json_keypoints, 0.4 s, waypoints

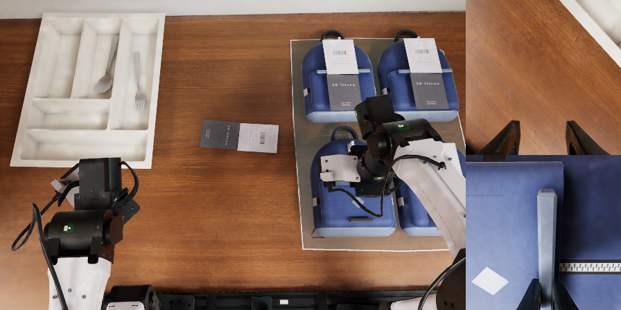R 283 -189 96, -1 -2 -100, 100 5 -2, 9. L 185 313 169, 27 30 -91, 75 -66 1, 32. Camera 59 55 896, 32 3 -95, 5 -100 -2
{"right": {"points": [284.8, -187.0, 216.0, 268.6, -189.7, 96.2, 297.4, -188.2, 95.8]}, "left": {"points": [151.7, 276.4, 278.9, 204.5, 295.5, 169.6, 164.9, 329.9, 169.1]}}

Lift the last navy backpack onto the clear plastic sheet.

{"right": {"points": [283.5, -186.0, 212.0, 272.9, -187.5, 92.0, 292.9, -186.4, 91.9]}, "left": {"points": [150.4, 276.3, 279.0, 204.3, 295.6, 170.4, 164.9, 330.0, 169.6]}}
